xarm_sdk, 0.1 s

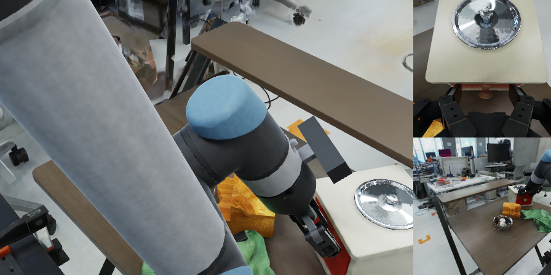R 656 -119 85, 48 -24 -85, -45 -90 0, 68. Camera 234 -366 634, 50 59 -64, 77 -64 0
arm.set_servo_cartesian([655.9, -119.4, 84.7, 179.9, -32.1, -26.4])
arm.set_gripper_position(681)

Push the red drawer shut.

arm.set_servo_cartesian([660.9, -122.7, 79.7, 179.8, -31.8, -26.3])
arm.set_gripper_position(683)
